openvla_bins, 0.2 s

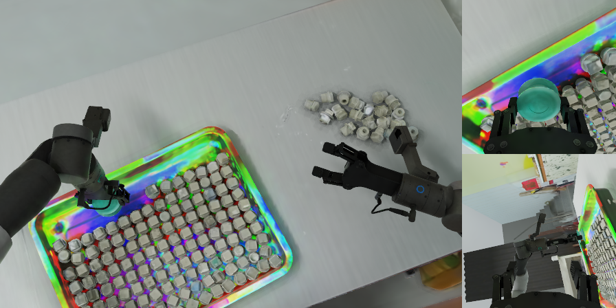R 168 11 1043, -94 -32 9, -11 56 82, 71. L -244 89 1126, 0 34 94, 100 4 -2, 56. Camera 1162, 0 -35 -94

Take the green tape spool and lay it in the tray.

128 128 128 128 128 128 255 128 128 129 128 128 128 54
